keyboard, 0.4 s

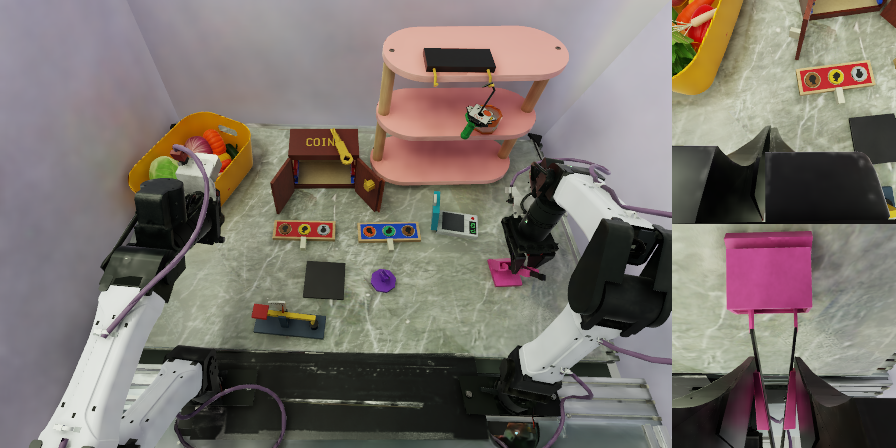R 421 763 392, 2 100 -3, 100 -2 4, 31. L -222 614 421, 15 50 85, 98 -1 -17, 0. Camera 846, 1 83 55, 100 -1 0

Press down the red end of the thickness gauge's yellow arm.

R> a1 f10 w7 x2
